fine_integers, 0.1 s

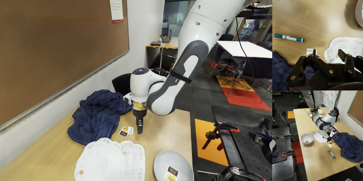R 591 -25 114, 1 1 -100, -34 94 0, 72. Camera 473 353 633, 27 -78 -56, -95 -32 -2
59084,-2512,11370,-5368,30804,118,7249

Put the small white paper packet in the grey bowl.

64376,-5392,5755,-6060,30851,2,7242
